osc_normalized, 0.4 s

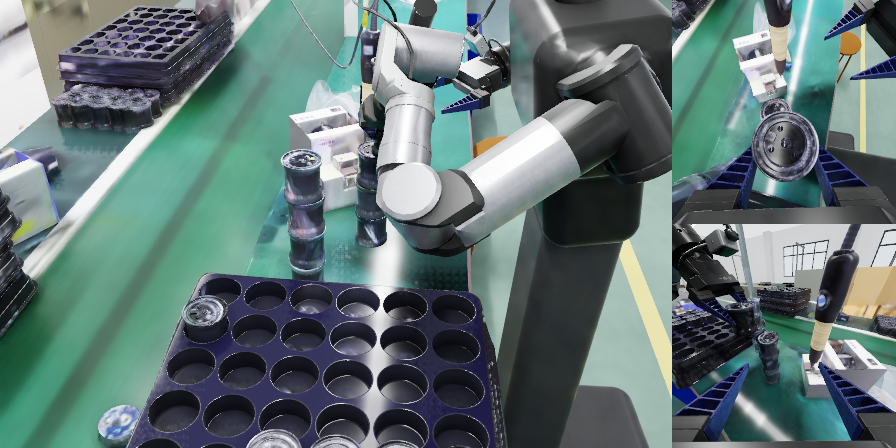R 194 -288 271, 85 49 -18, 50 -86 0, 103. L 279 -109 281, 11 -63 -76, -98 -18 0, 67. Camera 295 987 838, 6 -82 -57, -100 -8 0

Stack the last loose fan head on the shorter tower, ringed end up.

[0.000, 0.000, 0.000, 0.000, 0.000, 0.000, -1.00, 0.053, -0.100, -0.014, 0.002, 0.003, -0.003, 0.50]
